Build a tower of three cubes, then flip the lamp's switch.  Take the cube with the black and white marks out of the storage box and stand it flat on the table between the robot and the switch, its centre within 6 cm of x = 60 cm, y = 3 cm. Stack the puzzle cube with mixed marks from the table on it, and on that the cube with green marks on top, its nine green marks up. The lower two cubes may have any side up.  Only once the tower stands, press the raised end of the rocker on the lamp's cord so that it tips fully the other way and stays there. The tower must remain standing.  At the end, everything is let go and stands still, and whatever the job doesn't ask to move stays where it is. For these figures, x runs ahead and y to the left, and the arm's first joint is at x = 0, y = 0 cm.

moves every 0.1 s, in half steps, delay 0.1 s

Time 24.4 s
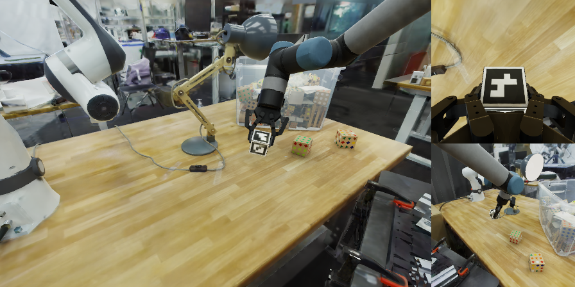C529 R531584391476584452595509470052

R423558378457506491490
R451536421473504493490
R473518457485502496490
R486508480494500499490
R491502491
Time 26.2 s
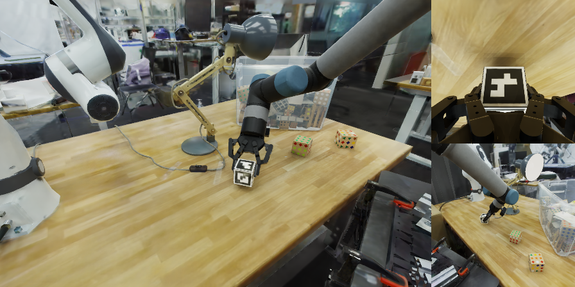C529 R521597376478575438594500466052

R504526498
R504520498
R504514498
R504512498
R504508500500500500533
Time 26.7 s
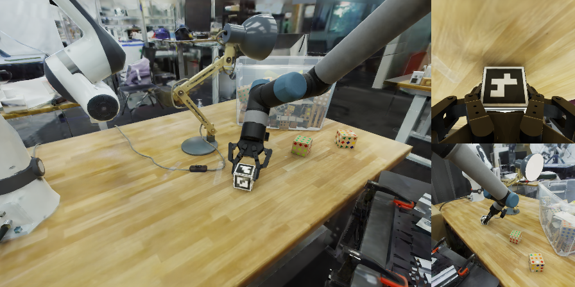C529 R521600376477575438594500466052

R504504500500500500533
R504502500500500500533
R504500498500500500533
R504488498500500500528
R504476498500500500513
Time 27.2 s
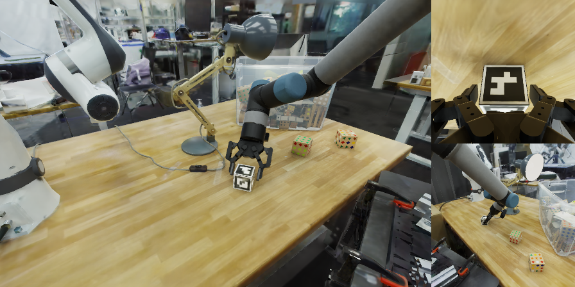C529 R521600376477575438594500466085

R504464500
R504456500
R504452500
R502448500
R502454502
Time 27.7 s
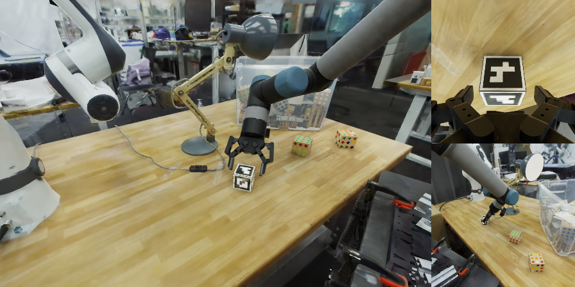C529 R522595375478575437594500466085

R500462502
R500470504
R500480504
R500486504
R500490502
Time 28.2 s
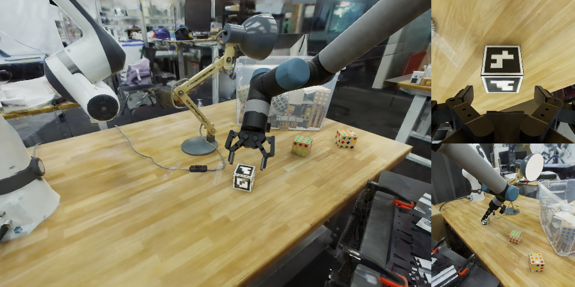C529 R522591375478575437594500466085

R502492502
R502494502
R502496502
hold
hold
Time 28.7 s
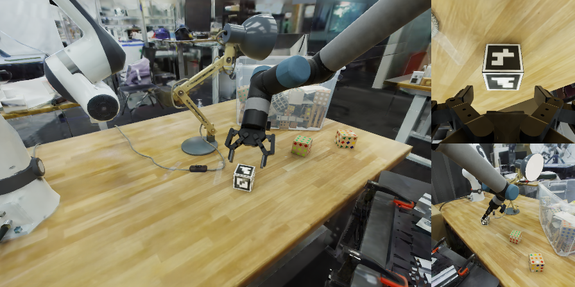C529 R522589376477575438594500466085

hold
R502504498
R500504498
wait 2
R509504511502504496500
R542506545507516489500
R590508596514534478500
R651508652522556465500
R717504700531580454500
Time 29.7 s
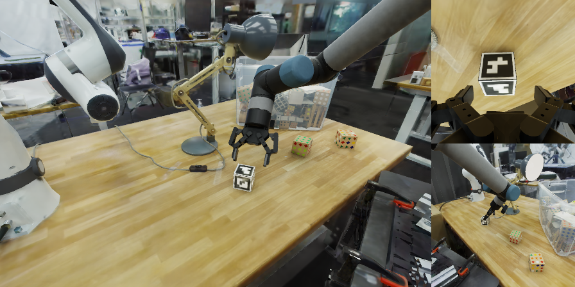C529 R528590383477578442591496458085

R685502668526568461500
R733496684531584454500
R677496632522564465500
R731490650527582459500
R680490610520564467500
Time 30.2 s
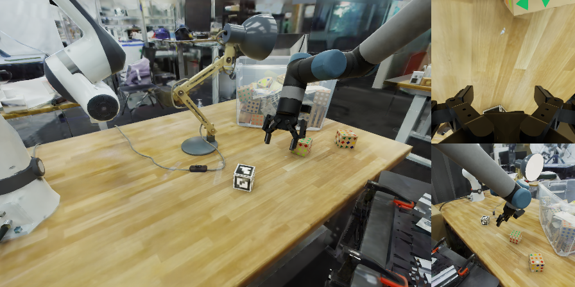C529 R559591409477590463566487426085

R738484625527584459500
R684486593521564469500
R737478599526582463500
R771470595529594458500
R724474573524578467500
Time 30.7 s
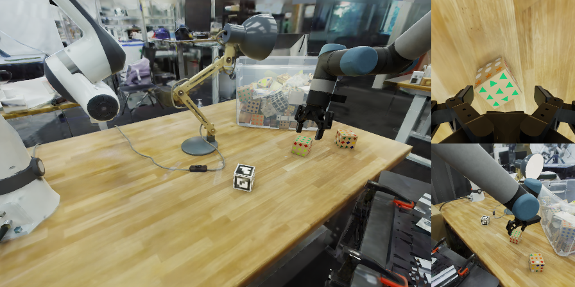C529 R591589425485597483530488405085

R735470561524582465500
R715470545523576469500
R679472531519564476500
R627478519514546482500
R578486511509528489500
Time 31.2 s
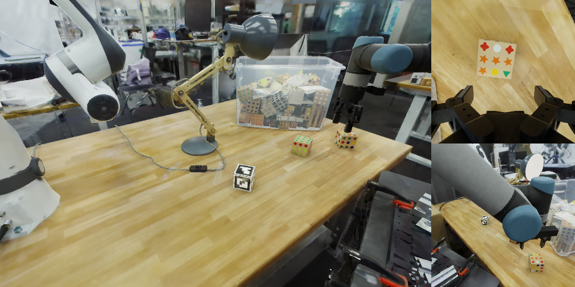C529 R624585433497600498490497401085

R541490505505514493500
R521494504502506498500
R510496503
R504496504
R502496502
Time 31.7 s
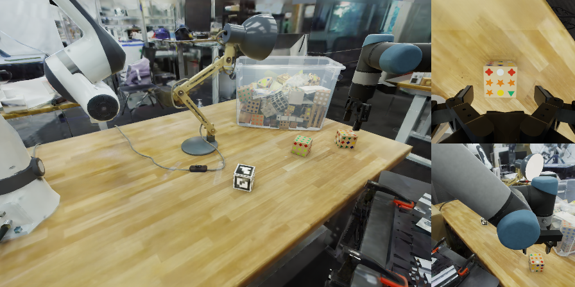C529 R629584433500600499484499401085

hold
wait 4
R498512502502500500491
R498524504502500500491
R498536504500500500491
R498546502
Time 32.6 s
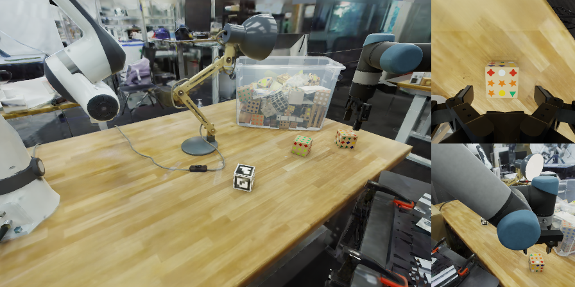C529 R629585434500600500484500401077

R498546500
R498548500
R498550498
R498554498
R498556498
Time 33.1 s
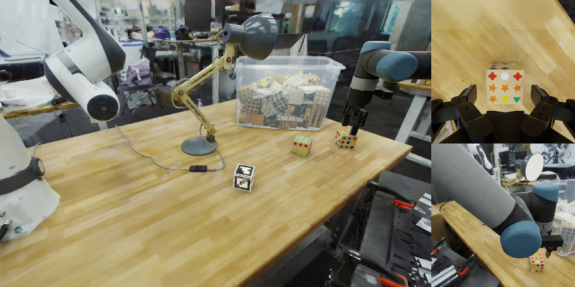C529 R629590435500600500484500401076

R498550498
R498542496
R497536494
R497528494
R497522494
